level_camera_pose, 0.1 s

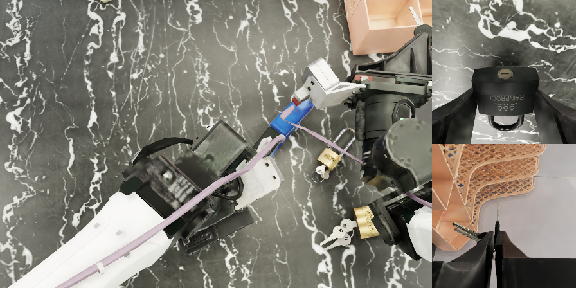R 267 584 283, 11 2 99, -1 -100 2, 4. L -33 707 69, 18 98 9, 46 0 -89, 55. Camera 750, 1 97 24, 100 -1 0
R567646321511502599499400502004 L492677267518598509546500411055

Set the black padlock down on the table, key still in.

R567646321511502599499400502000 L488666271519598507533500406014
